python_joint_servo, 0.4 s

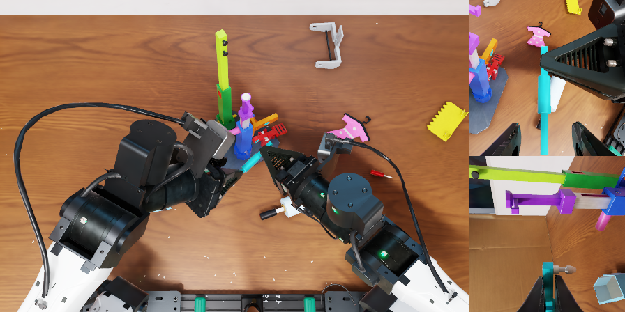R joints 43 52 34 3 -1 84, 259 -20 271, 71 65 -27, -13 -25 -96, 6. L joints -30 58 63 -47 25 -2, 220 46 303, 40 -69 -60, -70 -66 29, 34. Camera 29 36 909, 33 0 -94, 0 -100 0
right.servo_j([0.757, 0.912, 0.591, 0.053, -0.012, 1.469])
right.gripper.move(0.006)
left.servo_j([-0.518, 1.012, 1.104, -0.829, 0.435, -0.038])
left.gripper.move(0.034)

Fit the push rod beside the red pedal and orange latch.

right.gripper.move(0.000)
left.servo_j([-0.525, 1.013, 1.094, -0.819, 0.418, -0.035])
